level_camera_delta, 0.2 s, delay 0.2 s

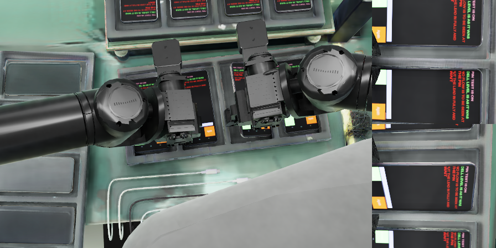R 139 880 179, 10 99 4, 99 -10 13, 64. L -16 902 150, 1 100 1, 99 -1 13, 11. Camera 929, 0 98 19, 100 0 0

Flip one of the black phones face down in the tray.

R507507489499500497498 L497500500500500502489
